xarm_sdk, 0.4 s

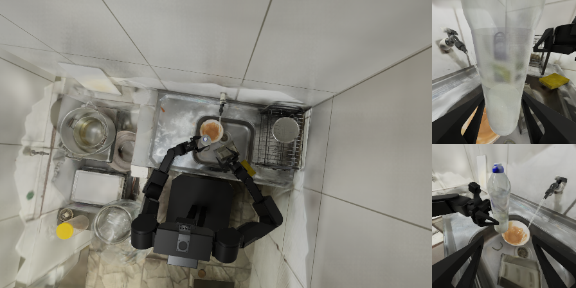R 440 -119 180, 59 75 -29, 79 -62 1, 83. L 502 -4 118, 47 -88 -4, -88 -47 0, 60. Camera 410 -85 1566, 6 1 -100, 16 -99 0
right.set_servo_cartesian([439.6, -119.2, 180.3, 178.6, -72.9, 53.2])
right.set_gripper_position(704)
left.set_servo_cartesian([502.1, -4.3, 117.6, 173.9, -87.6, -55.7])
left.set_gripper_position(508)

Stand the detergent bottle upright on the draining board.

right.set_servo_cartesian([379.7, -222.5, 133.4, 179.3, -67.2, 51.9])
right.set_gripper_position(800)
left.set_servo_cartesian([512.7, 119.7, 112.1, 175.8, -86.9, -46.4])
left.set_gripper_position(342)
